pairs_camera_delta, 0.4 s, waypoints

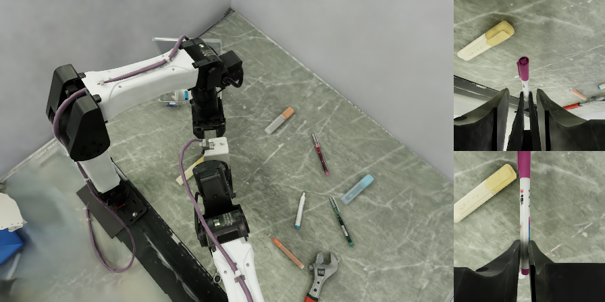R -29 79 668, -9 -39 92, 99 -13 4, 9. L -44 -30 673, 3 51 86, 99 -11 3, 30. Camera 748, 0 -31 -95

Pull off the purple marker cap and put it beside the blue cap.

R: grip=-9 | L: position x=+3 y=+23 z=+34 rotation rx=+0.3 ry=+0.0 rz=+1.1 grip=+1
